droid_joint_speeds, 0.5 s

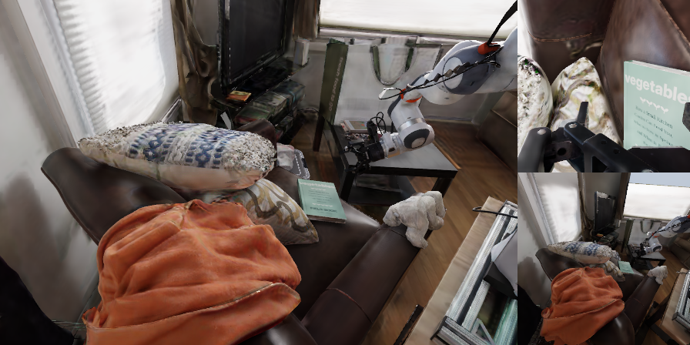R joints -38 80 -8 -72 86 107 128, 603 -285 149, 63 65 -43, -37 -23 -90, 89. Camera 138 659 798, 57 -57 -59, -68 -73 4

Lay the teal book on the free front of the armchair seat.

[-0.01, -0.09, 0.03, -0.08, -0.05, 0.04, 0.03, 0.00]
